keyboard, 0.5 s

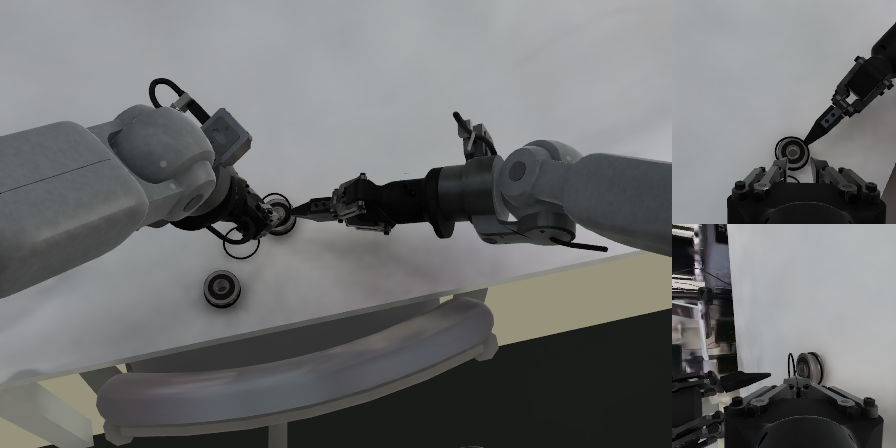R -49 1049 418, -90 43 8, 42 90 -4, 1. L -79 1022 408, 28 93 25, 68 -1 -74, 28. Camera 1093, 0 93 36, 100 0 0

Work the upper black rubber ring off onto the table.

R> d1 r5 x1 L> a2 r1
